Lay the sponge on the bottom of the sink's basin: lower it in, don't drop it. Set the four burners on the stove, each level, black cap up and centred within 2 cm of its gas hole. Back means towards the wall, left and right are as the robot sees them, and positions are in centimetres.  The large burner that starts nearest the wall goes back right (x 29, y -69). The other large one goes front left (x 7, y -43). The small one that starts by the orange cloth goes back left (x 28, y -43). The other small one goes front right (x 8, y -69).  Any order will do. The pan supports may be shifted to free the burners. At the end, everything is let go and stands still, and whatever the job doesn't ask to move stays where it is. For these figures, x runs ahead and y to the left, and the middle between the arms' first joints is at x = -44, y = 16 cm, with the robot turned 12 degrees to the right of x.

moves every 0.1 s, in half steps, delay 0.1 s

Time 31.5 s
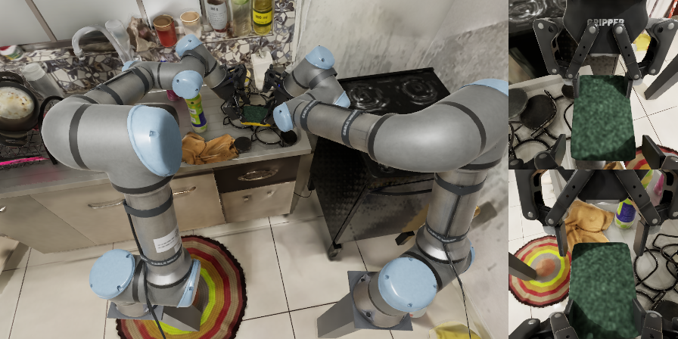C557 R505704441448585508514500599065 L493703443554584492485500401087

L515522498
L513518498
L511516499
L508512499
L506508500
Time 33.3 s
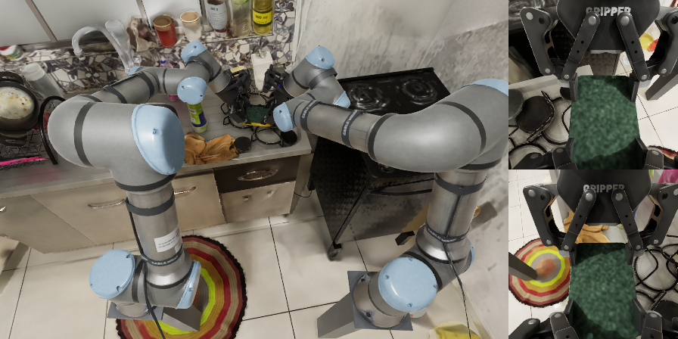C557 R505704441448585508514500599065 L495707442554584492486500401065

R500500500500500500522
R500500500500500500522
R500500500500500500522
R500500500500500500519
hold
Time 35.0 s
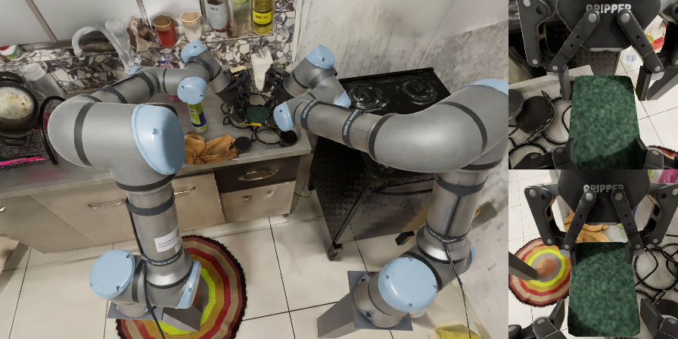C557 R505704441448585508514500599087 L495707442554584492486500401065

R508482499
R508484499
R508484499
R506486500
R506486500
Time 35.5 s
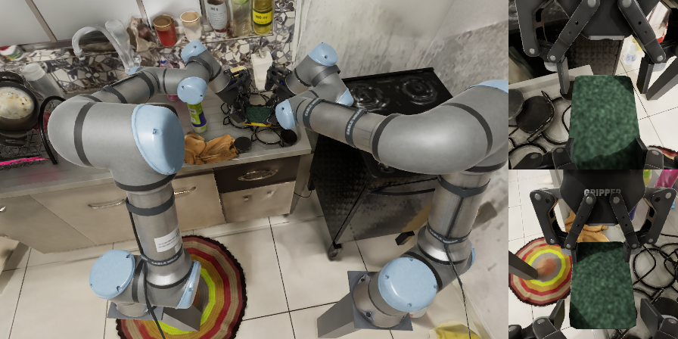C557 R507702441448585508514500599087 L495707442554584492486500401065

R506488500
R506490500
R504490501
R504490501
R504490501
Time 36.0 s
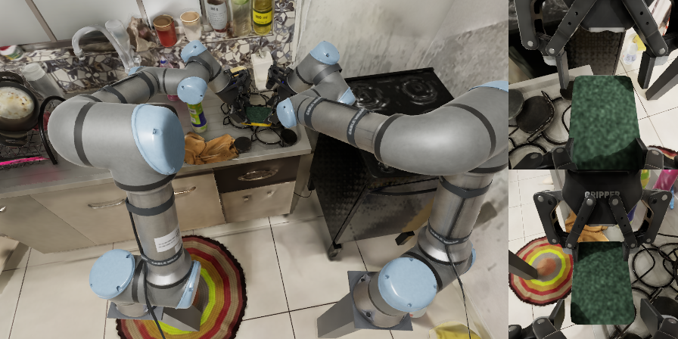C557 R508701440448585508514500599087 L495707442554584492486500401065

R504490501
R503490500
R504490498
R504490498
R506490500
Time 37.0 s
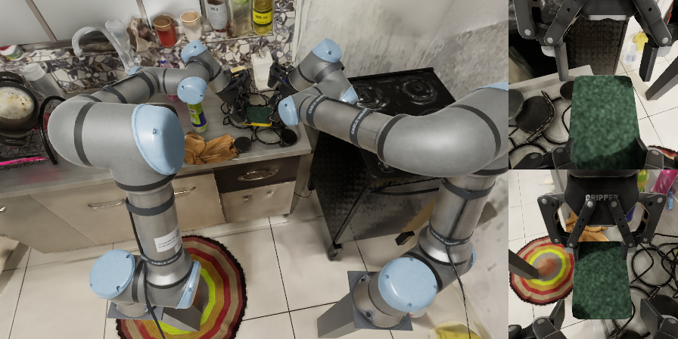C557 R509698440448585508514500599087 L495707442554584492486500401065

R500496500
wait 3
L483500504500496500490
L437500514500486500490
L370502527500472500490
L291504534500454500490
L219506532500436500490
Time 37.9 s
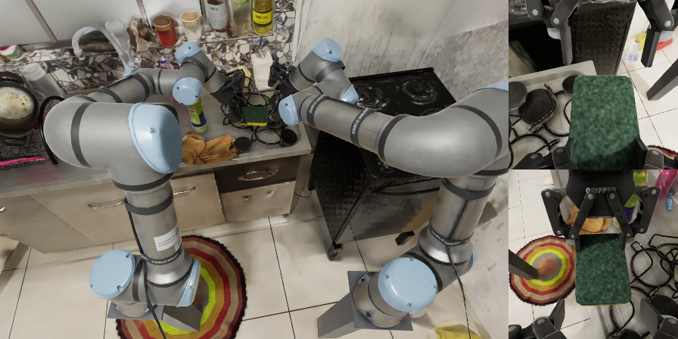C557 R509698440447585508514500599087 L489707444554584495491500400065

L262506522500446500490
L224510505500436500490
L297508497500454500490
L256512477500442500490
L225516455500432500490
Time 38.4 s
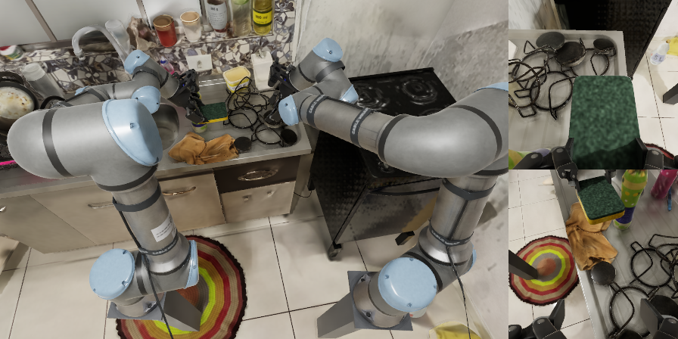C557 R509698440447585508514500599087 L451709447553584511520500402065

L275514456502444501490
L256518435502436501490
L262520419502434501490
L267524404500432500490
L294522404500438500490
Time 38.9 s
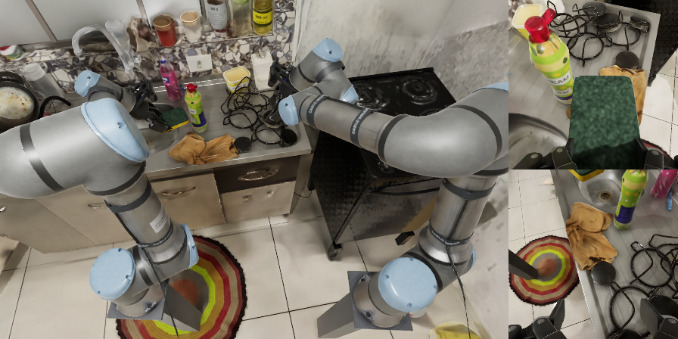C557 R509698440447585508514500599087 L414711439547584527550500414065

L343518421500450500490
L397512444500468500490
L441506467502480501490
L471504482502490501490
L485500492
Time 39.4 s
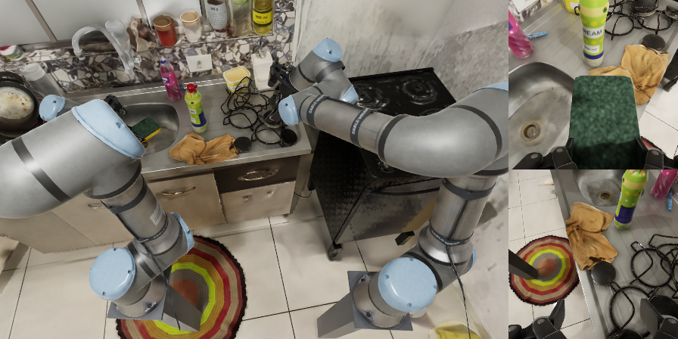C557 R509698440447585508514500599087 L392714428539584537569500428065

L493500496
L496498499
hold
hold
hold
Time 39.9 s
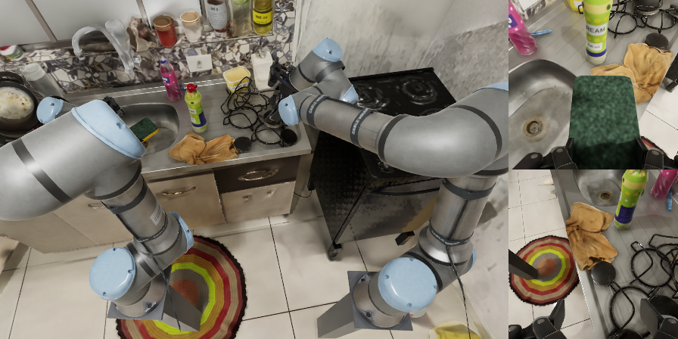C557 R509698440447585508514500599087 L391714428538584538570500429065

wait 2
L498506509
L485518529
L469540563
L451572601
L436608636
L431648663
L432688680
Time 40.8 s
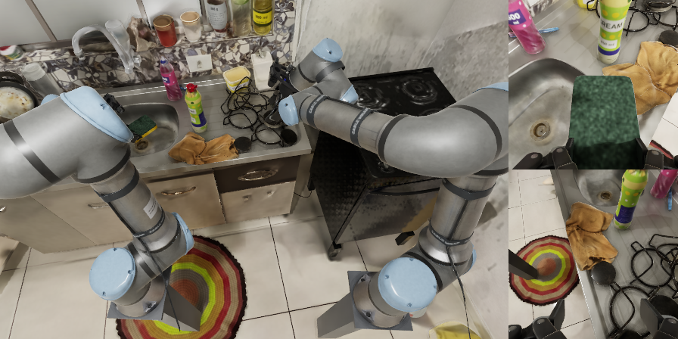C557 R509698440447585508514500599087 L385721438538584538570500429065

L451658641
L462684640
L474704632
L483728629
L492684597
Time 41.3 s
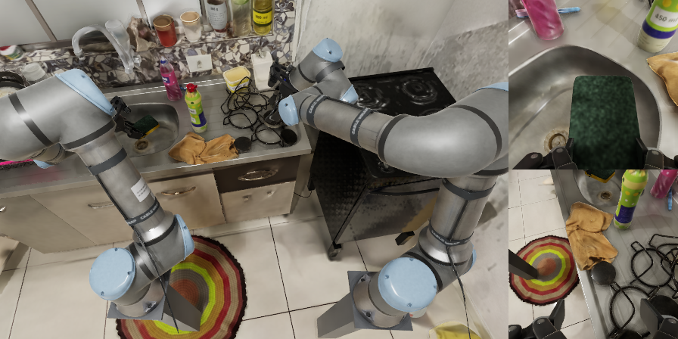C557 R509698440447585508514500599087 L377747461538584538570500429065

L499682582
L507662565
L507634549
L508596534
L505560518
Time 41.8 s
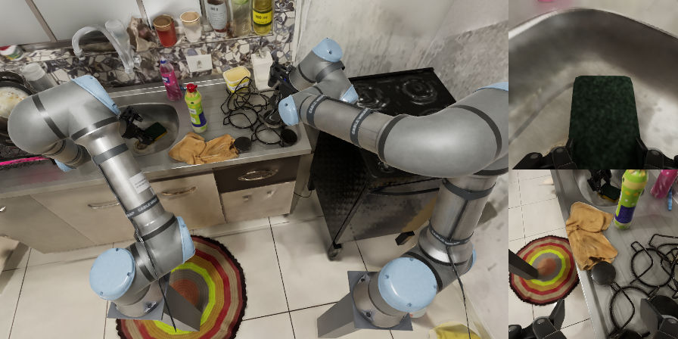C557 R509698440447585508514500599087 L377773474538584538570500429065

L505534510
L502518504
L502510501
L502506501
hold
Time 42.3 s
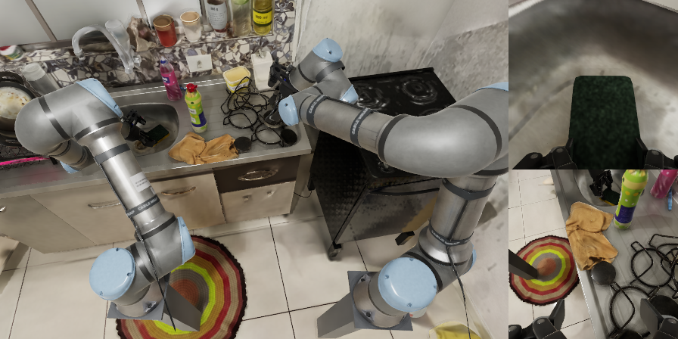C557 R509698440447585508514500599087 L377779476538584538570500429065

hold
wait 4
L498510499
L498518499
L498520499
L500524500
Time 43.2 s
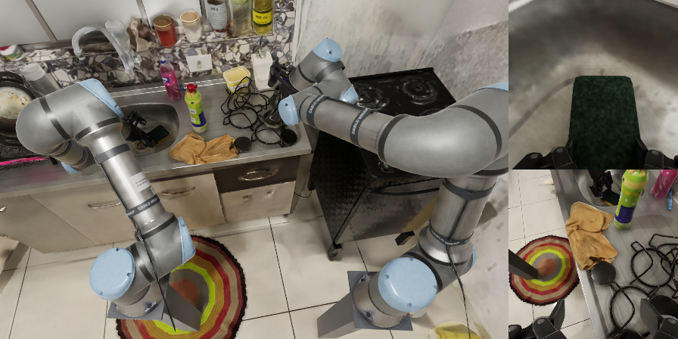C557 R509698440447585508514500599087 L378780476538584538570500429065

L500526500
L500526500
L500524500
L500522500
L500522500
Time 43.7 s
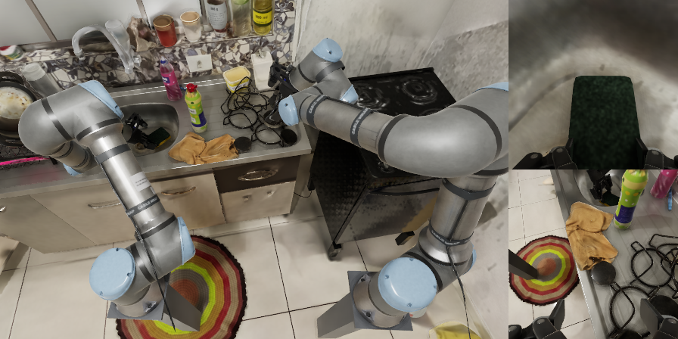C557 R509698440447585508514500599087 L378784476538584538570500429065

L499520502
L499516502
L499510502
L498506499500500500522
L498502499500500500522
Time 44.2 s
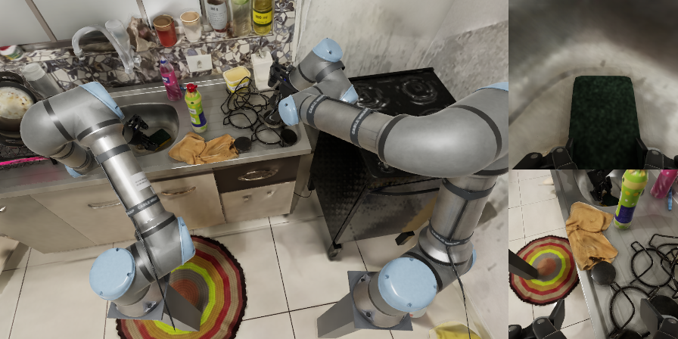C557 R509698440447585508514500599087 L378787476538584538570500429065

L498502499500500500522
L500500500500500500522
L500500500500500500522
L500500500500500500508
hold
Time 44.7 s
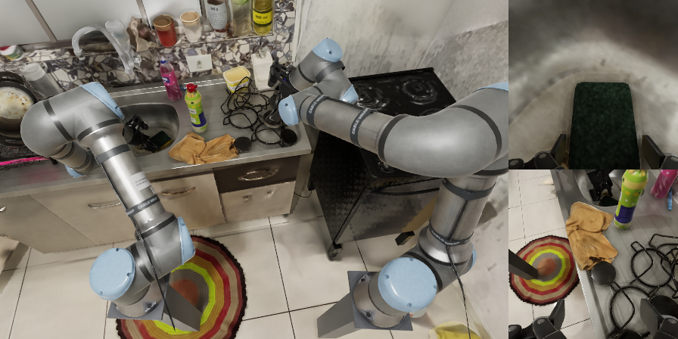C557 R509698440447585508514500599087 L378787476538584538570500429087

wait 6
L497492497
L495484496
L494478495
L492472493
L491468492
L492468491
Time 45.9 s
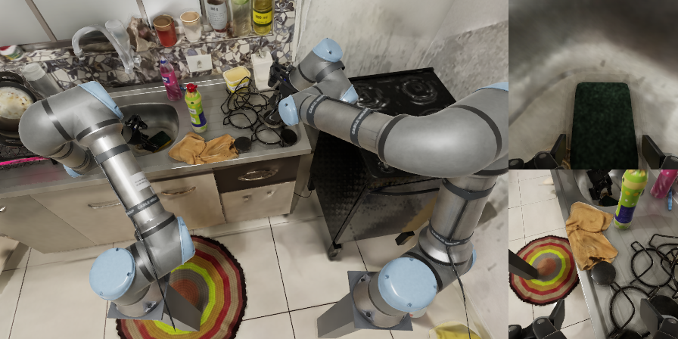C557 R509698440447585508514500599087 L377785475538584538570500429087

L495474493
L497482495
L498488499
L498492499
L500496500
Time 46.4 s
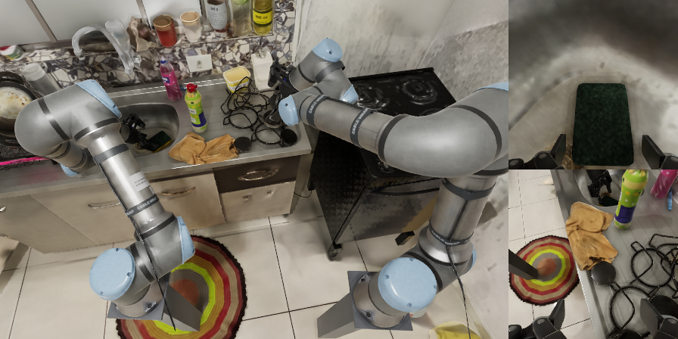C557 R509698440447585508514500599087 L376782474538584538570500429087

hold
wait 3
L497478495
L489420477
L480344447
L480276413
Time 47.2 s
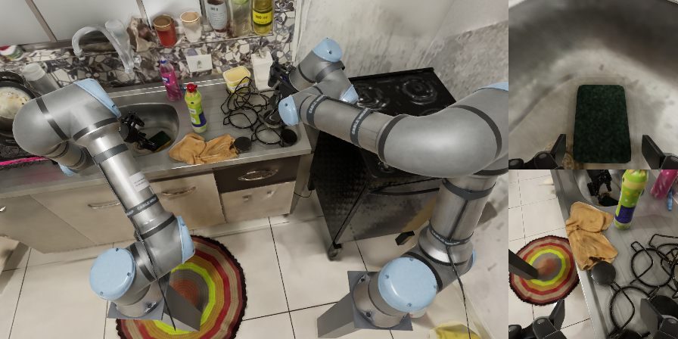C557 R509698440447585508514500599087 L376778473538584538570500429087

L484306422
L495290400
L505304392
L511334400
L511382424
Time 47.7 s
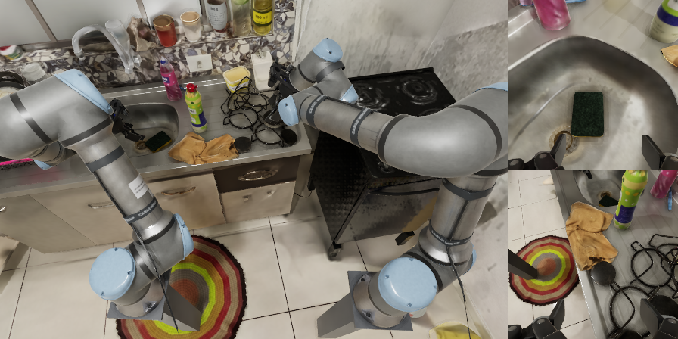C557 R509698440447585508514500599087 L374747461538584538570500429087

L508428451
L505464473
L503484487
L501492493
L500496497
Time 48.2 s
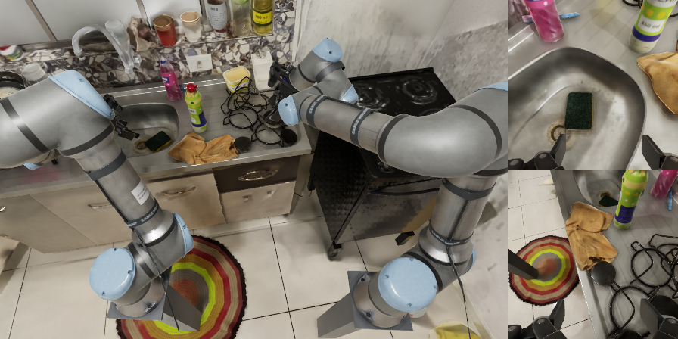C557 R509698440447585508514500599087 L375736453538584538570500429087

hold
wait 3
R496508505500498497500
R485528514504490490500
R468560525509476478500
R450596536512458465500
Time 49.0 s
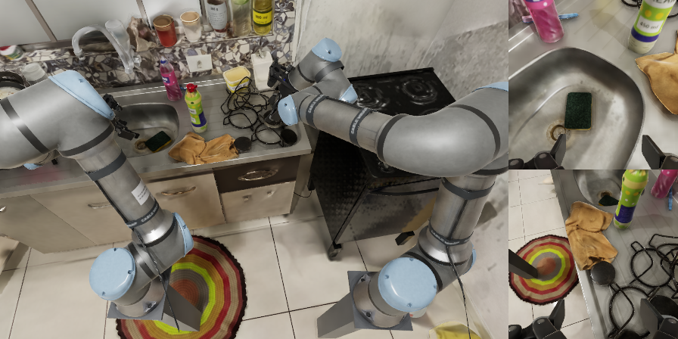C557 R508699441449585508513499599087 L375735453538584538570500429087

R432632544515442452500
R419658546516426442500
R411676544517414435500
R412684537516406434500
R415680529513404434500
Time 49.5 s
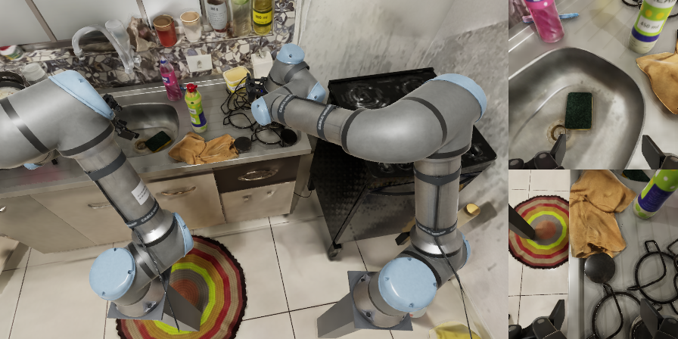C557 R498718447470595502481492598087 L375735453538584538570500429087

R423666520510408440500
R436640513505420449500
R454606507503438460500
R470570503501460474500
R483540501500476484500
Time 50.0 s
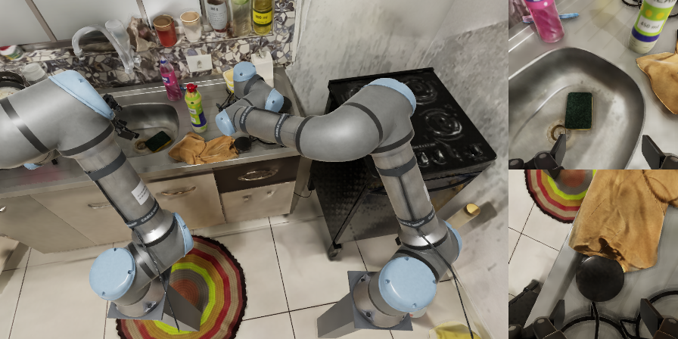C557 R487741450498600500440499580087 L375735453538584538570500429087

R492522501499488492500
R496510499501494496500
R498506499
R498504499
hold
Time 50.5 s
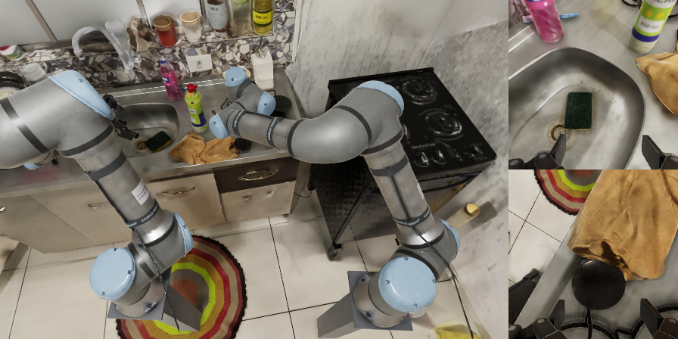C557 R486745451503600500434502575087 L375735453538584538570500429087

hold
hold
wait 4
R500508500
R501518498497500503500
R501528498
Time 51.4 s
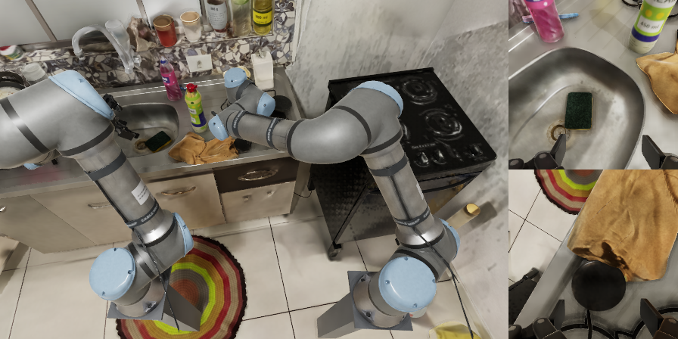C557 R486746450503600501434502575087 L375735453538584538570500429087

R503534497498500506500
R503538497
R501540498
R501540498
R501538498
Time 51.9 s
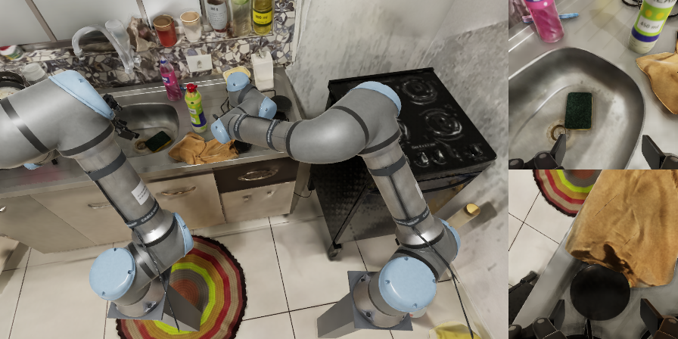C557 R486751450501600500434501575087 L375735453538584538570500429087

R502534501
R502528501
R502524501
R502520501
R502514501
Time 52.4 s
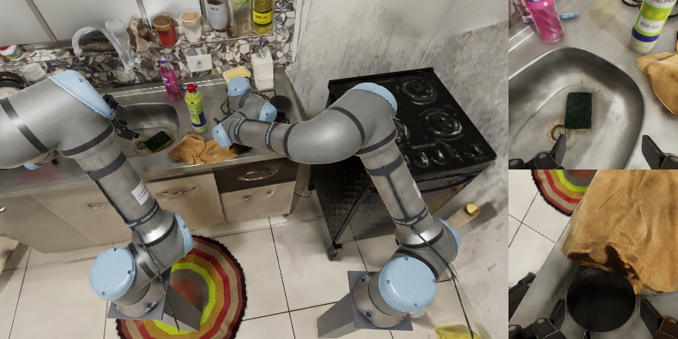C557 R486755450501600500434501575087 L375735453538584538570500429087

R502510501
R502506501500500503460
R500502500500500503460
R500502500502500501460
hold
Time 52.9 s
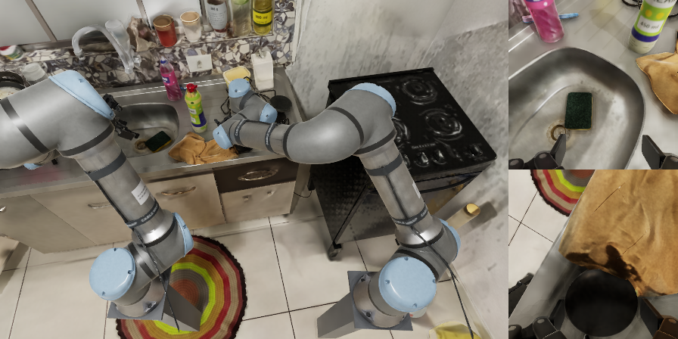C557 R486757450500600500434500575083 L375735453538584538570500429087

R501498498500500500460
R501498498500500500460
R501498498500500500460
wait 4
R501492498
R501486498
R501476498
R500464500
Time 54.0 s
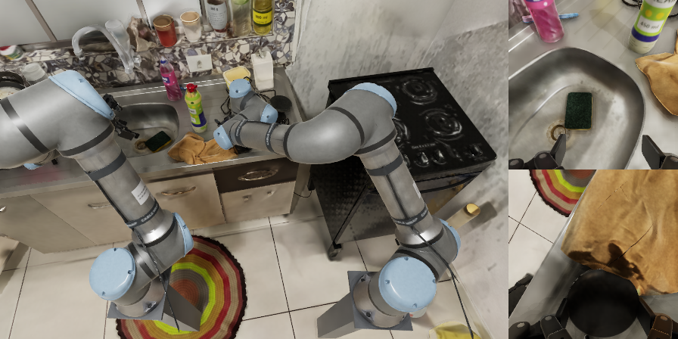C557 R486757450500600500434500575078 L375735453538584538570500429087

R499462502
R497454503
R497450503
R497454503
R497452503
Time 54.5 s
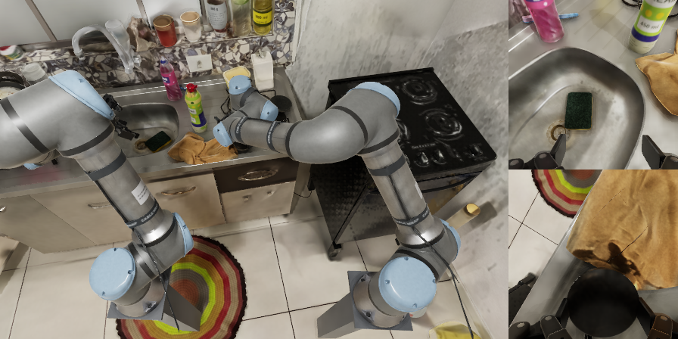C557 R486753450500600500434500575078 L375735453538584538570500429087

R497450503
R499456502
R499452502
R499450502
R499454502
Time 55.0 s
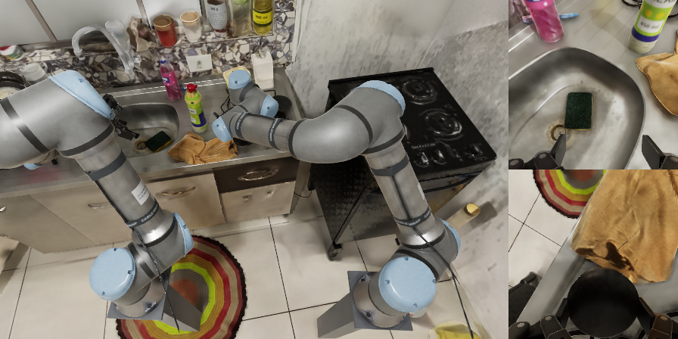C557 R486747450500600500434500575078 L375735453538584538570500429087

R497452503
R497450503
R497456503
R497464503
R499474502
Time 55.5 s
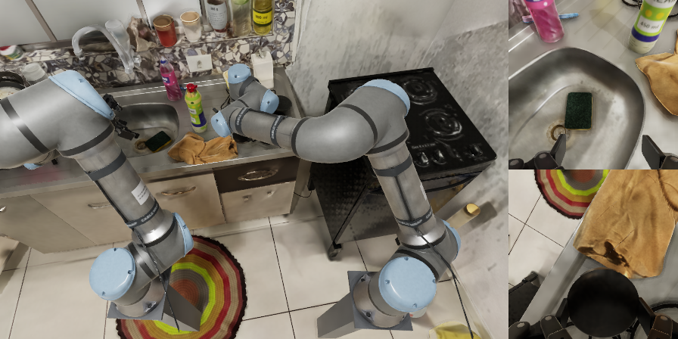C557 R486741450500600500434500575078 L375735453538584538570500429087

R499482502
R499486502
R499488502
R499488502
R499490502
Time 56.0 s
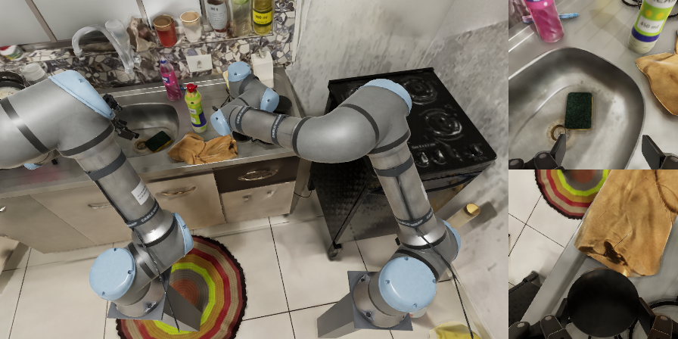C557 R486739450500600500434500575078 L375735453538584538570500429087

R499492502
R499496502
hold
hold
hold
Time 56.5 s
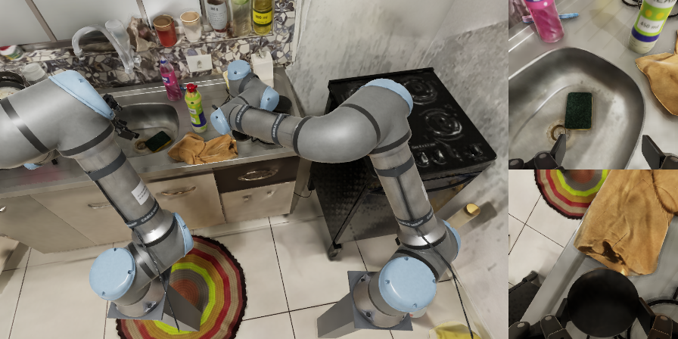C557 R486738450500600500434500575078 L375735453538584538570500429087

hold
R515500513498504499490
R560496553498514499490
R631488608498530499490
R722480666498548499490
R698484645500542500490
R769476673500554500490
R709484626500540500490
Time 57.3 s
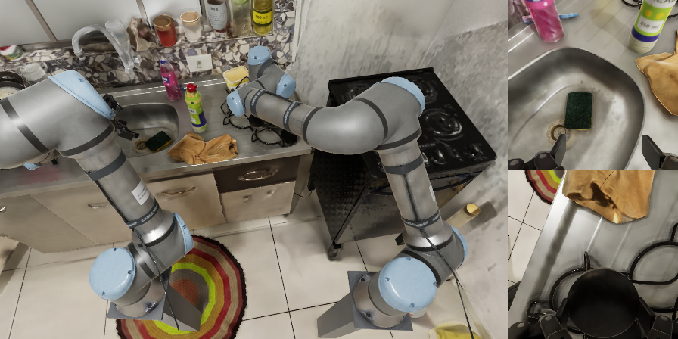C557 R503736464500600500444500583078 L375735453538584538570500429087

R787476646500554500490
R728482608498542499490
R809476621498554499490
R744482587498542499490
R817476591500554500490
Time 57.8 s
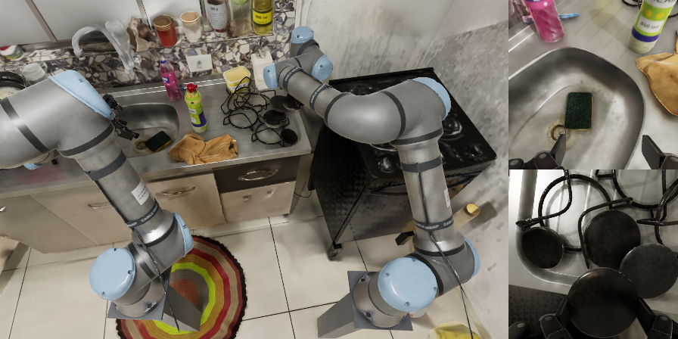C557 R544731487500600500468500595078 L375735453538584538570500429087

R746482562500540500490
R804478557500550500490
R732484539499538502490
R768482529499542502490
R701488517499532502490
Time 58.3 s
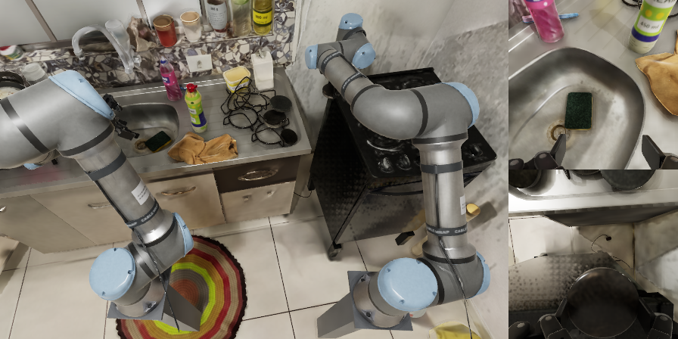C557 R585727497500600501492499600078 L375735453538584538570500429087

R709488508499532502490
R674492502498528499490
R628496500498520499490
R584500499498514499490
R544502499500508500490
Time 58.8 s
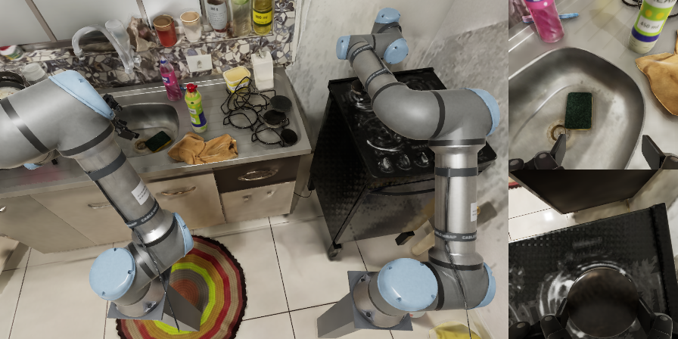C557 R613725499500600500507500600078 L375735453538584538570500429087

R523504499
R510504498
R506506500
R501506498
R500504500
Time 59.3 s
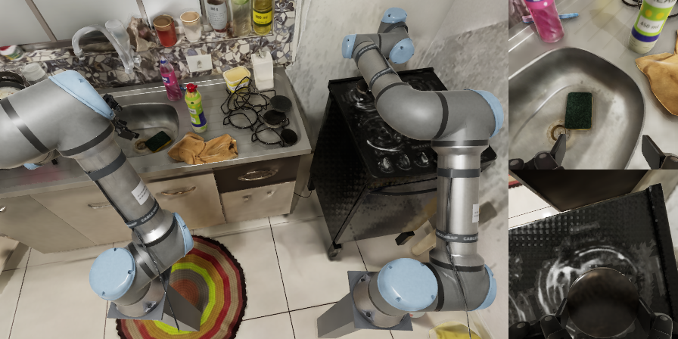C557 R618725499500600501510499600078 L375735453538584538570500429087

R498504499
hold
hold
hold
hold
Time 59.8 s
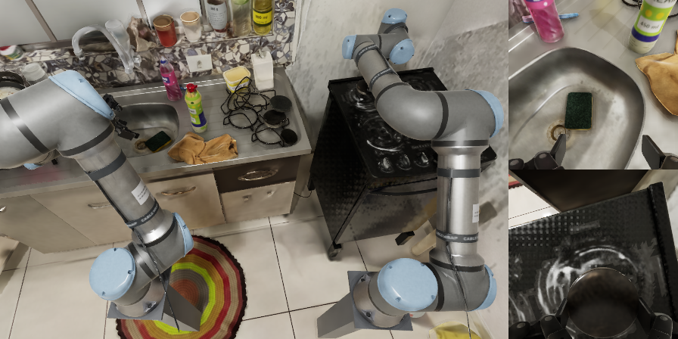C557 R618725499500600500510500600078 L375735453538584538570500429087

R499508502
R499516502
R499524502
R500530500
R500534500
R500534500
R500530500
